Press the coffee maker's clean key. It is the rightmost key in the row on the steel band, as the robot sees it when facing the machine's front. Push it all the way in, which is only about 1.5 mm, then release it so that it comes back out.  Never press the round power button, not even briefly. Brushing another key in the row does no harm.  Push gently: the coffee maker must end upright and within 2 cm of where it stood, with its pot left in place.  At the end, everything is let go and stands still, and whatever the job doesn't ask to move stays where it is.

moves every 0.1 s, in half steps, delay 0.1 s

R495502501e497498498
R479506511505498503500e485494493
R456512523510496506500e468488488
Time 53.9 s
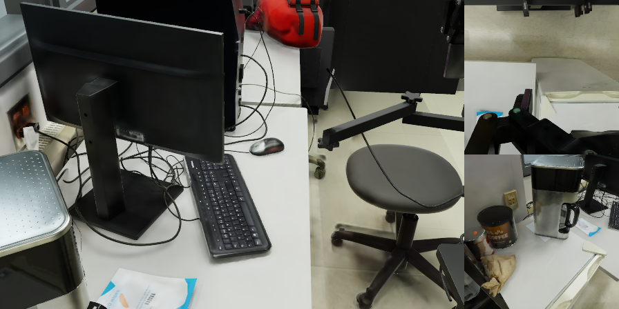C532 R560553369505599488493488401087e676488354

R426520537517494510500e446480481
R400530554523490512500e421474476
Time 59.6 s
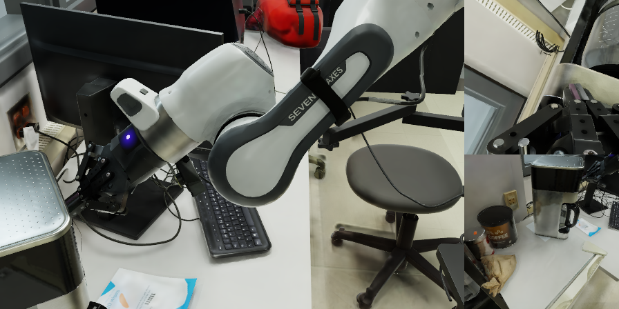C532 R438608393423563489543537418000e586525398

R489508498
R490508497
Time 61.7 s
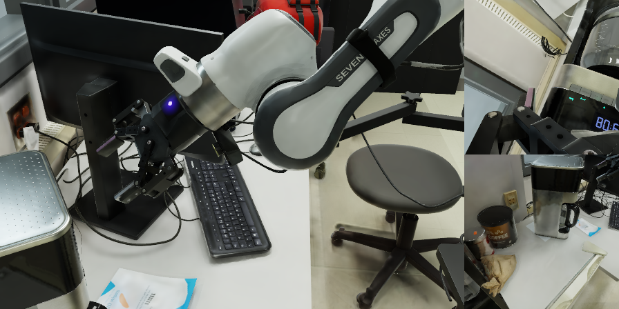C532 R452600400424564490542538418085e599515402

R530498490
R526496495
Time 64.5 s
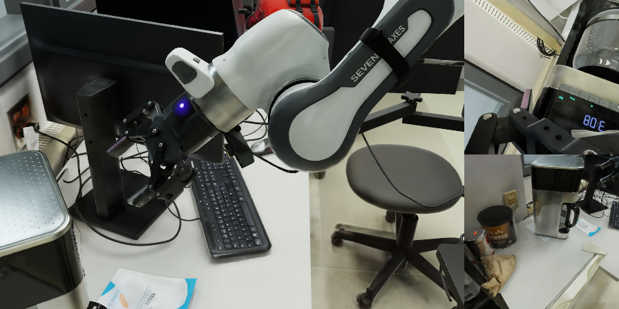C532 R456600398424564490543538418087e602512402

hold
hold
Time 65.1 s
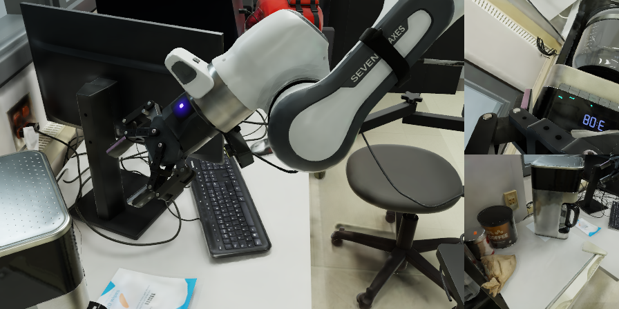C532 R456600398424564490543538418087e602512402

hold
hold
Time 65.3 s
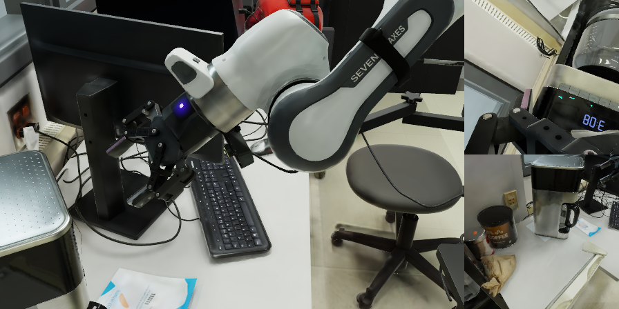C532 R456600398424564490543538418087e602512402

done
